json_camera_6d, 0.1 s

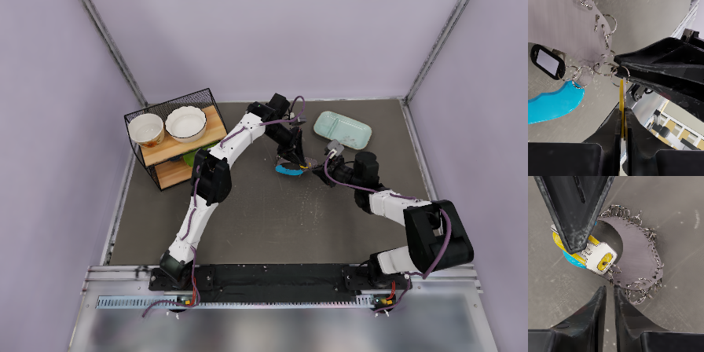R 178 -21 983, -72 -37 59, 64 -68 36, 9. L 130 -45 966, 76 51 41, 58 -23 -78, 4. Camera 960, -3 -49 -87
{"right": {"position": [0.178, -0.021, 0.983], "rotation": [-0.262, -0.637, -0.725, 0.643, -0.675, 0.361], "gripper": 0.009}, "left": {"position": [0.130, -0.045, 0.966], "rotation": [0.303, -0.829, 0.470, 0.576, -0.233, -0.783], "gripper": 0.004}}

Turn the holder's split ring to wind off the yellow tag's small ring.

{"right": {"position": [0.171, -0.025, 0.986], "rotation": [-0.252, -0.633, -0.732, 0.639, -0.677, 0.366], "gripper": 0.008}, "left": {"position": [0.131, -0.045, 0.964], "rotation": [0.306, -0.828, 0.471, 0.574, -0.234, -0.785], "gripper": 0.000}}
